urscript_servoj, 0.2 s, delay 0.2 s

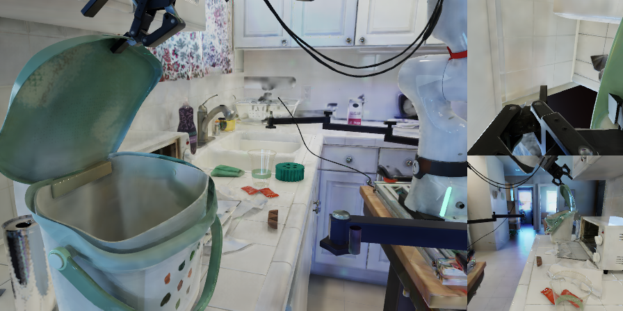R joints 42 15 -4 -94 -55 136 -12, 665 403 424, 78 -12 -62, -61 7 -79, 60. Camera 435 889 374, 10 -96 -25, -99 -10 0
servoj([0.7344, 0.2628, -0.0642, -1.6359, -0.9540, 2.3691, -0.2118])
rq_move(82)

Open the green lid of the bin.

servoj([0.7182, 0.2968, -0.0595, -1.6044, -0.9352, 2.4073, -0.2319])
